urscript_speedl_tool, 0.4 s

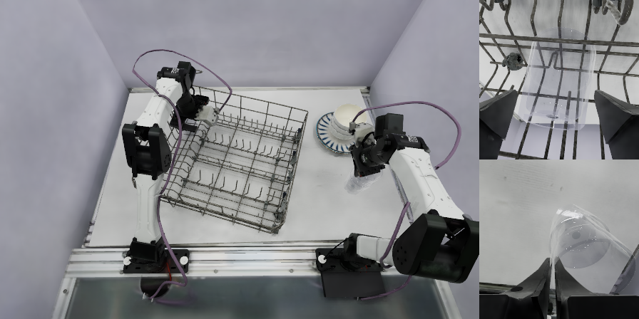R 389 722 369, -3 93 36, 97 -7 24, 6. L -206 741 610, 9 99 15, -29 17 -94, 87. Camera 856, 0 87 50, 100 0 0

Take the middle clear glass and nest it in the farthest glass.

speedl(in_tool([-0.002, -0.005, -0.002, 0.01, 0.00, 0.01]), a=5) # right
rq_move(180) # right
speedl(in_tool([0.000, 0.000, 0.000, 0.00, 0.00, 0.00]), a=5) # left
rq_move(147) # left
